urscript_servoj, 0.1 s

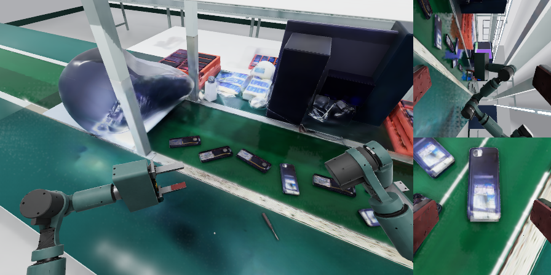R joints 157 -87 59 87 -15 -134 -86, 579 -492 102, 6 -57 -82, -99 -11 0, 69. L joints -115 -121 91 -116 -53 86 -25, 599 71 189, 31 -95 0, 0 0 100, 78. Base. Camera 302 -2 620, 72 1 -69, 1 -100 0
servoj([2.7481, -1.5260, 1.0276, 1.5150, -0.2686, -2.3383, -1.5095]) # right
rq_move(51) # right
servoj([-2.0062, -2.1162, 1.5945, -2.0200, -0.9290, 1.4972, -0.4310]) # left
rq_move(24) # left
set_base([0.000, 0.000, 0.0000])

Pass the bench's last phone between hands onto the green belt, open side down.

halt
